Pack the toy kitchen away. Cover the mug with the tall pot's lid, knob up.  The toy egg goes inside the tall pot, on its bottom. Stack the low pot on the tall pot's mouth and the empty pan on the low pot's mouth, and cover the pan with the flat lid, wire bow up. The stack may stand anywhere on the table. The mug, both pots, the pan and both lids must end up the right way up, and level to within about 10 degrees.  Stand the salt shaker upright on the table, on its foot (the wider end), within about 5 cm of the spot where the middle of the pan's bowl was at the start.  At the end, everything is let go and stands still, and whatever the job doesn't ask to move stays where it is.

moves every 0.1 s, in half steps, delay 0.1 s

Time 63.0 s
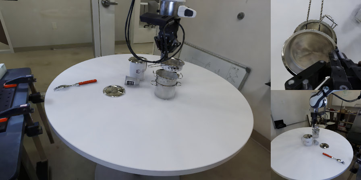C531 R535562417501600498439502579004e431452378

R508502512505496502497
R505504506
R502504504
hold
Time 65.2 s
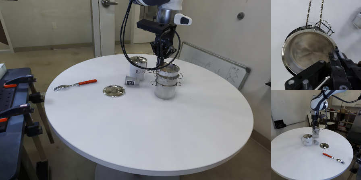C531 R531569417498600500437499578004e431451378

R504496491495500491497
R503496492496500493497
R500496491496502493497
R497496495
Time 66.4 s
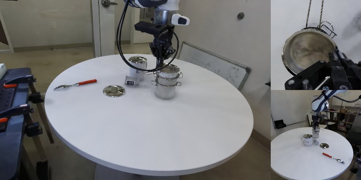C531 R530570415503600498437503578006e430450378

R505504502501500502524
R505504502501500502515
R505504502501500502507
R505504502
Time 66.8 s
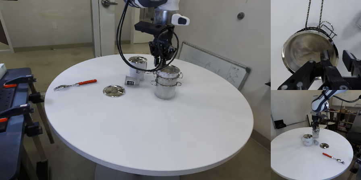C531 R530570415503600498437503578031e430450378

R505504502
R504504503
R503504501
hold
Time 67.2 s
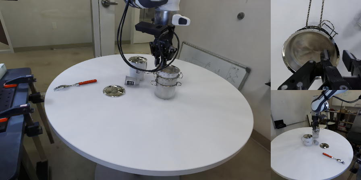C531 R531570416503600498437503578031e430451378

hold
R496498502
R495498503
R496498504
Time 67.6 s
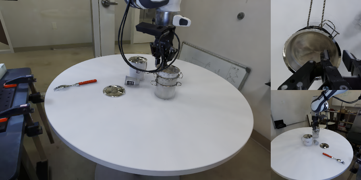C531 R531570415502600498438503578031e430451378

R496498502
R496498502
hold
hold
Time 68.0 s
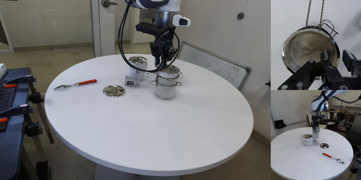C531 R531570416502600498437503578031e430450378

R489474496
R481448494
R465434493
R450426489500502500500
R402452484501506502500
R359482479501508502500
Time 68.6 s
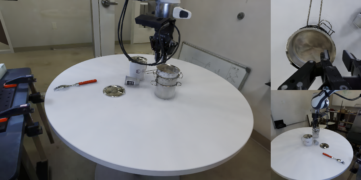C531 R528562416502600498437502578031e426445377

R321520474501512502500
R302546472502514499500
R300564471503514496500
R305574469503514496500
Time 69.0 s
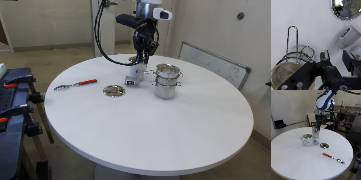C531 R505569413498600499441500581031e418436375

R340574471502512495500
R376574475504510494500
R425566484503508492500
R461562490503506492500
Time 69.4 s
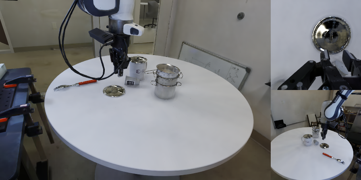C531 R483582410497600499443499582031e415432375

R487542497503504492500
R501524502501504493500
R506510504501504493500
R509502504501504493500
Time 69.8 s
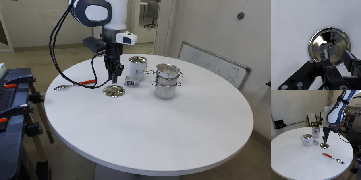C531 R481587409497600499444499583031e416434376

R509498504501504493500
R509498504501504493500
R505500502502502495500
hold
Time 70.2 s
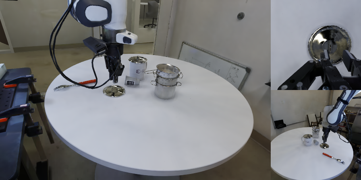C531 R482587410499600500445500583031e416434376

R500502496
R497502495
hold
hold
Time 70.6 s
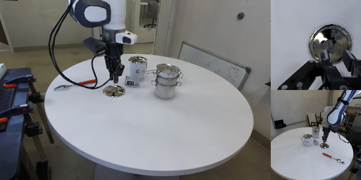C531 R482587409500600500445500583031e416434376

hold
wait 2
R502514499500512500500
R504530498500524500500
R504542498500522500500
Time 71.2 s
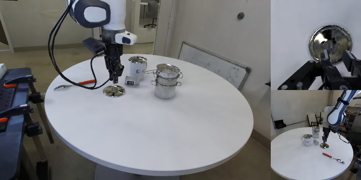C531 R482588409500600500449500586031e416435377

R503550501498514501500
R504546503498506501500
R509540504
R512526505
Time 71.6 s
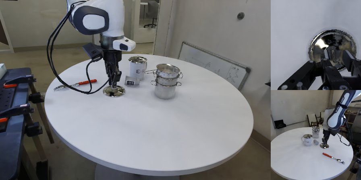C531 R481594408500600500454500589031e419437379

R512514505
R512506505
R512502505
R509502504
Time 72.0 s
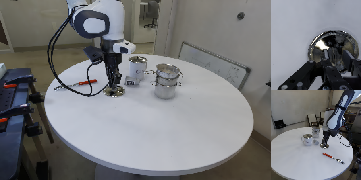C531 R481595408500600500454500589031e420439379

R509504504
R506506504500500500470
R504506503500500500470
R500506500500500500474
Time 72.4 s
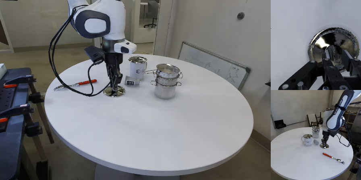C531 R482596409500600500454500589018e420439380

R500502500500500500483
R500500500500500500492
hold
hold
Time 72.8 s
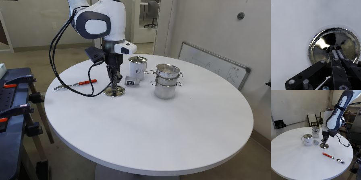C531 R482596409500600500454500589002e420439380

hold
R485480492
R468460485
R477420485
R487382488
R524350495
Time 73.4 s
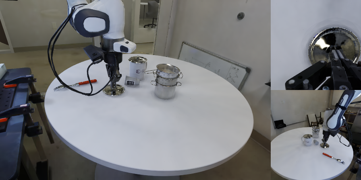C531 R482591409501600500454500589002e417436378

R553334498
R585338500
R610352500
R630378499498498505499
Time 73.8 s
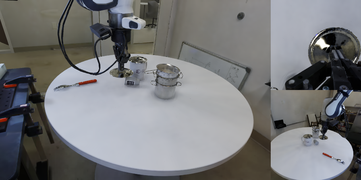C531 R494568411503600500456501590002e411429374

R644398497498496505499
R657422497499494507499
R668440500499494507499
R668466505499494507499
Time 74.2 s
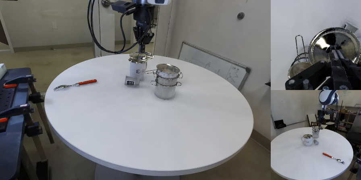C531 R515551411503600500456501590002e415432373

R665484506499494507499
R639510508499494507499
R617528506501494506499
R578548503501494506499
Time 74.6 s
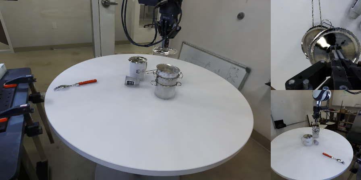C531 R536549412502600499456502590002e426444376

R548560498501496506499
R524546495501496506499
R512526492501496506499
R506504490502496504499
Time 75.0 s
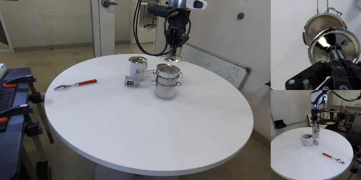C531 R542557414501600499456502590002e432453378

R504494489502496504499
R501492488502496504499
R498494487502496504499
R496496488503496505499
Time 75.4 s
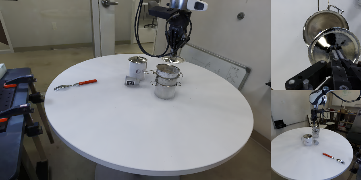C531 R542556413502600499455502589002e432454377

R495498491
R496500497
hold
R498502505
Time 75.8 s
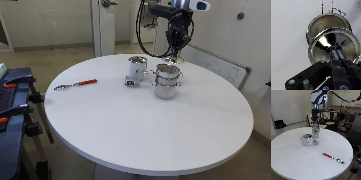C531 R542556412500600500454500589002e433454376

R498502505
hold
hold
hold
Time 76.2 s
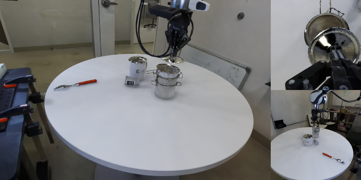C531 R542556412499600500454499589002e433454376

hold
R489506483
R478510469
R473522464
R471528465502500499499
R477528476
R482528487
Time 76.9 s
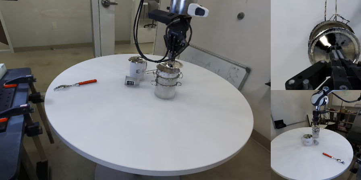C531 R539561408497600500454499589002e433454375

R486514494
R490504498
R494498501
R496494500502500495499
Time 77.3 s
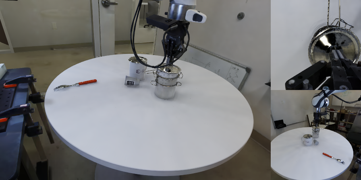C531 R538564407497600500454499589002e433454375

R496494500502500495499
R493494499
R491496500
R491496500
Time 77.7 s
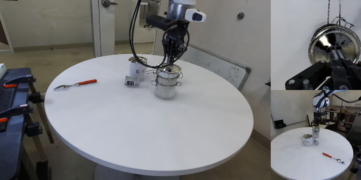C531 R538563407499600501454499589002e432452375

R496504500
R498510501
R501510502
R503508501
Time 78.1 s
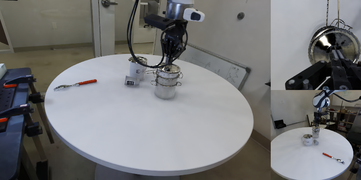C531 R537564407499600501454499589002e432451374

R505506502
R505504502
R505504502500500500529
R505504502500500500529
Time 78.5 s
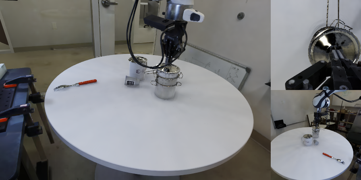C531 R537564407499600501454499589006e432451374

R505504502500500500525
R505504502500500500516
R505504502500500500507
R505504502
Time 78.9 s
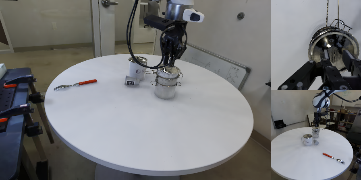C531 R537564407499600501454499589031e432451374

R505504502
R505504502
R504504500
R504502500
hold
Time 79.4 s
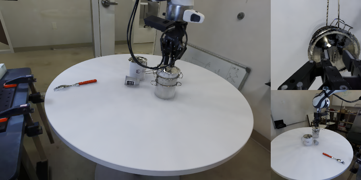C531 R538565407499600501454499589031e432452374

hold
hold
hold
R496500497
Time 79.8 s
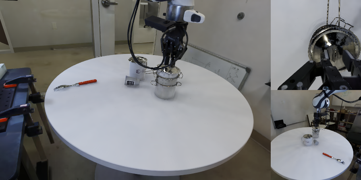C531 R538564407500600501454499589031e432452374

R496500497
R496500497
R496500497
R488474495
R480450492
R470432495502520504540
R458422497505542509540
R440436501505574515540
R427454506508594521540
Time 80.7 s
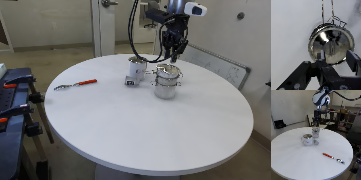C531 R537556408498600505469495595052e430448374

R417478508507608523537
R411494511508614525528
R409504510508616525519
R408510513507618523510
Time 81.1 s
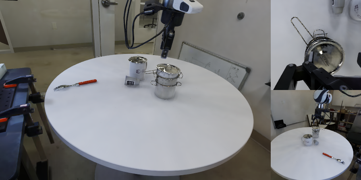C531 R528555411491599514524489597087e426443374

R411516514508620521500
R411522514508620521500
R407530516508620521500
R406536514508620521500
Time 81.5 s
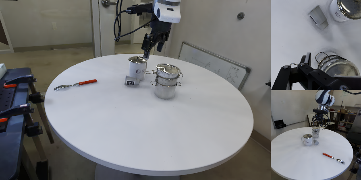C531 R518560414491596525575490566088e422439375

R403550517508620521500
R402562518506618521500
R413582519505596518500
R427598519503572514500
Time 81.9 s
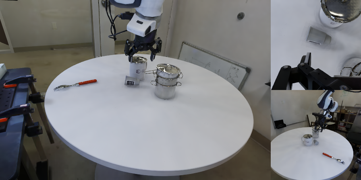C531 R507570418498594533599497514088e419437377

R451590523502544508500
R473584522500526504500
R490554516498514501500
R500526513498510501500
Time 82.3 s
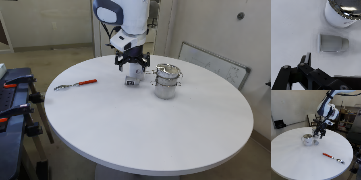C531 R500584420500594534600500498088e420440380

R505504511500508500500
R506494512502508499500
R505494511502506499500
R503496510
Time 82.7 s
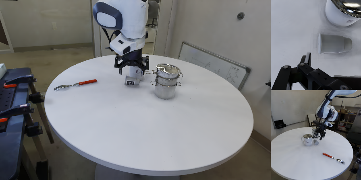C531 R501585421501594534600500497088e421441381

R500496509
R498498505
hold
hold
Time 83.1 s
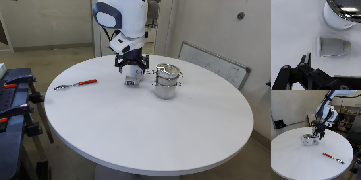C531 R501585422502594534600500495088e421441381

R498498496
R498498496
hold
hold
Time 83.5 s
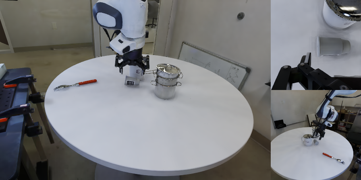C531 R501585422502594534600500495088e422442381

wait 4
R503516505
R506532512
R509548518
R511562521500498500500
R515564521
R517562520
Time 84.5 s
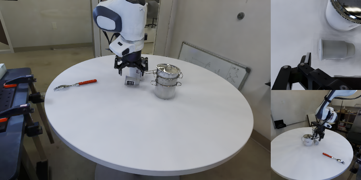C531 R500589424500594534600501496088e423444382

R518554518
R519546515
R517534512
R516524510
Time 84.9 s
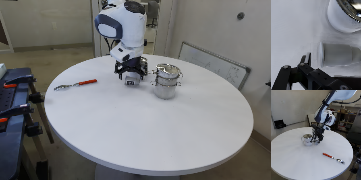C531 R500595426500594533600501496088e426448383

R514516506
R514514506
R512512505
R512514505
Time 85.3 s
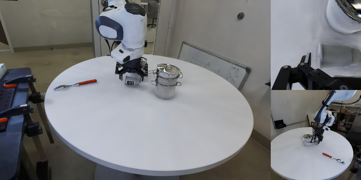C531 R501595426500594533600501496088e427449384

R509514504
R508512503
R505508502499500498460
R503504501500500500460
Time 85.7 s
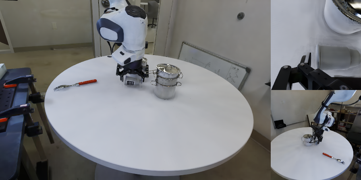C531 R502597426501594534600500496085e428451384

R501500502500500500460
R498496501500500500460
R496498500500500500460
R496498500500500500460
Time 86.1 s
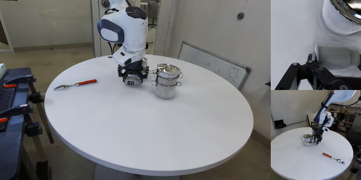C531 R502598427501594534600500496069e428451384

R497498499500500500460
R496498497
R496498497
R496498497
R496498497
R496498497
R496498497
R496498497
R497498499
R497498499
R497498499
R478482488
R459468481
R460424482
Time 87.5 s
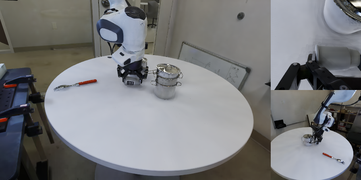C531 R501597426501594534600500496069e426449383

R469384487
R485352496
R491338500
R487354505498500505490
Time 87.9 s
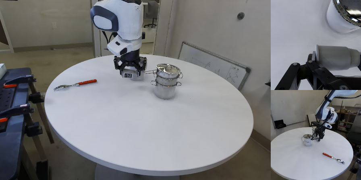C531 R500581425504594535600497496069e419439380

R481378507495500507490
R453416531488494508490
R428446557481490507490
R396478591474486506490
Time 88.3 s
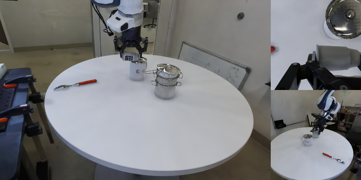C531 R497565428503594533600497500069e409430380

R373496613470482504490
R365514624470482502490
R371526621469484500490
R382540616469486496490
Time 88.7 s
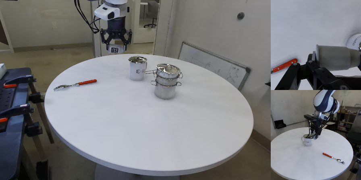C531 R475566449498598520599500512069e401429387

R394554610470486495490
R406576606472486494490
R419594606472488494490
R447610590477492494490
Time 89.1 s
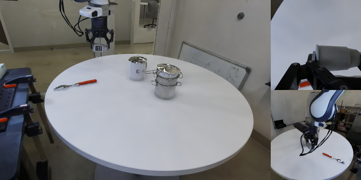C531 R454574465497600508597501522069e395432398

R470620573480496492490
R500610545486498494490
R522596525492502493490
R532572515495504494490
